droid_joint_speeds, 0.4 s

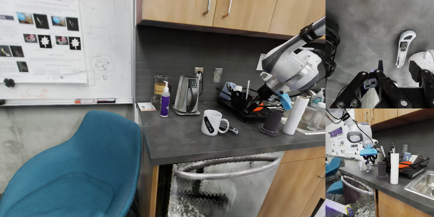R joints 4 -11 -31 -149 42 158 -84, 471 -201 116, 49 13 -86, -33 94 -4, 54. Camera 109 584 408, 75 -55 -38, -57 -82 7

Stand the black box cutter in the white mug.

[0.11, 0.04, 0.00, -0.06, 0.16, 0.06, -0.15, 0.33]
